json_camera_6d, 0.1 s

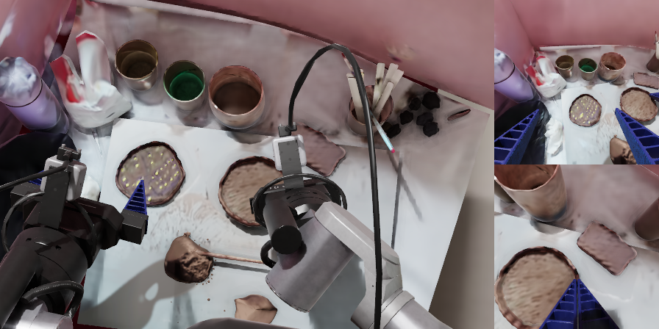R 64 29 1225, -9 -33 94, 98 -17 4, 4. L -189 14 1063, 23 -62 75, 96 26 -8, 103. Camera 1230, 0 -24 -97
{"right": {"position": [0.064, 0.029, 1.225], "rotation": [-0.150, -0.929, -0.339, 0.984, -0.172, 0.036], "gripper": 0.004}, "left": {"position": [-0.189, 0.014, 1.063], "rotation": [0.144, -0.744, -0.652, 0.963, 0.258, -0.082], "gripper": 0.103}}

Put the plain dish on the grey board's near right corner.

{"right": {"position": [0.066, 0.033, 1.195], "rotation": [-0.147, -0.926, -0.349, 0.984, -0.174, 0.047], "gripper": 0.000}, "left": {"position": [-0.189, 0.014, 1.063], "rotation": [0.144, -0.744, -0.652, 0.963, 0.258, -0.082], "gripper": 0.103}}
